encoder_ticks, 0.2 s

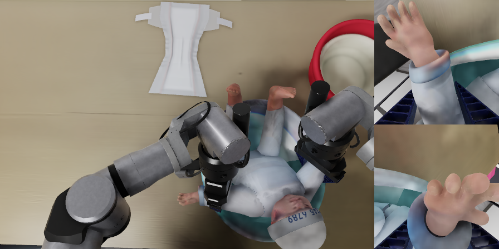R joints -75 -60 81 -77 -93 91 -9, 315 -331 134, -35 -23 -91, -64 -65 41, 63. L joints -80 11 -67 -55 101 93 -44, 241 -78 148, -54 -6 -84, 81 -30 -50, 61. Camera 321 9 970, 14 1 -99, 1 -100 -1
1192,1366,2970,1175,988,3088,1946,63,1136,2168,1285,1420,3201,3106,1543,61

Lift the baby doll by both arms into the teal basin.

1193,1349,2986,1148,979,3056,1958,22,1086,2131,1226,1461,3197,3104,1544,19
